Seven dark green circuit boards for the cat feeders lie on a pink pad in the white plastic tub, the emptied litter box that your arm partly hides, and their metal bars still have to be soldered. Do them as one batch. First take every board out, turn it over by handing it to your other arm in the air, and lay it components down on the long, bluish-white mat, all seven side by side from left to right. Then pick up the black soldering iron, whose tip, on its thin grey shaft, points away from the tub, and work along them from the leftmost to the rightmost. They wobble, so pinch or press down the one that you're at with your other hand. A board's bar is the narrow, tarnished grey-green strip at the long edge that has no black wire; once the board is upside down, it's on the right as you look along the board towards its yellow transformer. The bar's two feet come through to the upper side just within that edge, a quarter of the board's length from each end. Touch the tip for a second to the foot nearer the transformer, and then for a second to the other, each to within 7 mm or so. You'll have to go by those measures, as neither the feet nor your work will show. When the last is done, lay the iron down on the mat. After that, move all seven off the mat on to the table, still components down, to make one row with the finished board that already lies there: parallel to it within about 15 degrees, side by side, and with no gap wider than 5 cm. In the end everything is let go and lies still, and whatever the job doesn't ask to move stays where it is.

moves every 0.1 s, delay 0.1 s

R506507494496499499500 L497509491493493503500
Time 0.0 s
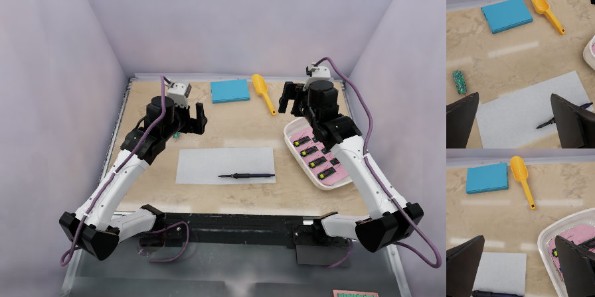C561 R555663385491540591599513505088 L472668372537543583593487465089

R512514488491497497500 L494519482487487506500
R525520480487496496500 L499523470480482510500
R537523475484495495500 L503519463478479512500
R552524468484495494500 L508510461478479513500
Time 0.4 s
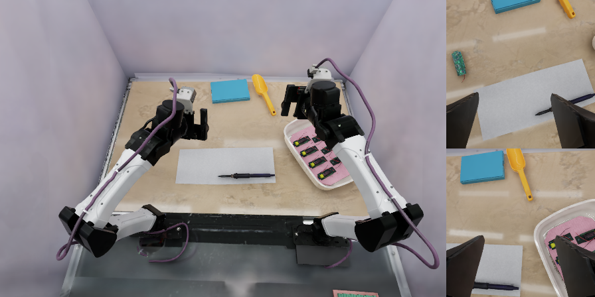C561 R561668383491549587599511504088 L475674365526558577596491474089

R560525462484494494500 L508509460478478513500
R564527460484494494500 L507508465480480513500
R564530459483494494500 L507508468482483512500
R555530464482495495500 L505504478488487509500
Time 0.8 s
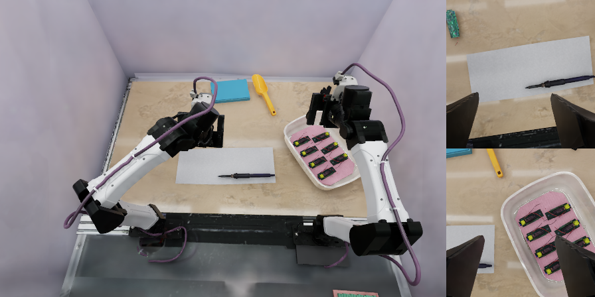C561 R585674374498562579600506498088 L484677355510575565599498488089

R547529468482495495500 L505498487493491506500
R535524475484495496500 L499495494497493504500
R530519482485496497500 L497493497500495502500
R521509490490497498500 L494494498501496502500
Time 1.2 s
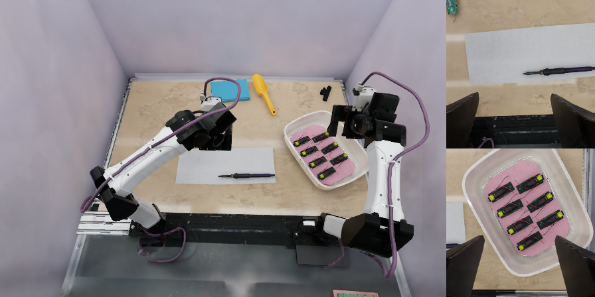C561 R599682366501573568600503495088 L487678352503580559600501493089

R515500495495498498500 L495494499502498502500
R506496498498497499500 L496493500502498502500
R501495499 L497493500503498502500
R499496500 L497493501503499501500
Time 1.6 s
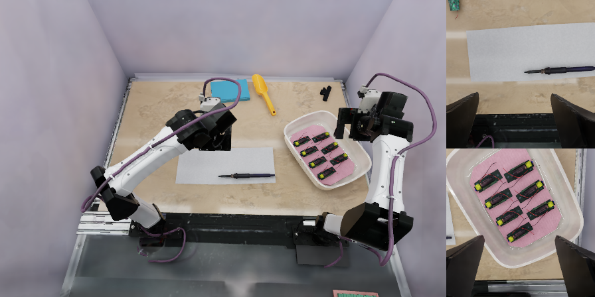C561 R604684364503578563600501494088 L486677351502581559600502494089

R499497500 L498496501
R499497500 L498499501
R499497500
R499497501
